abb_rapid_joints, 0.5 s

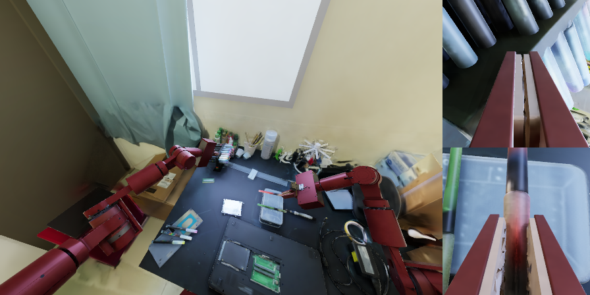R joints 135 -64 -95 -80 64 101 -62, 475 -287 113, 20 59 -78, 96 -27 5, 7. L joints 21 101 -31 -38 -47 35 -89, 720 34 137, 59 -55 -59, 43 -40 81, 0. Base. Camera 128 0 707, 75 1 -66, 1 -100 0
T_ROB_R: MoveAbsJ [134.8,-63.6,-94.8,-80.5,63.7,101.2,-62.2], vmax, fine, tool0;
T_ROB_R: g_MoveTo 6.9;
T_ROB_L: MoveAbsJ [21.1,100.9,-31.0,-38.2,-47.0,35.2,-88.7], vmax, fine, tool0;
T_ROB_L: g_MoveTo 0.0;
Set_base [0.0,0.0,0.0];

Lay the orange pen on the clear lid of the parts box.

T_ROB_R: MoveAbsJ [131.0,-62.8,-94.6,-77.2,65.0,98.5,-66.0], vmax, fine, tool0;
T_ROB_R: g_MoveTo 0.7;
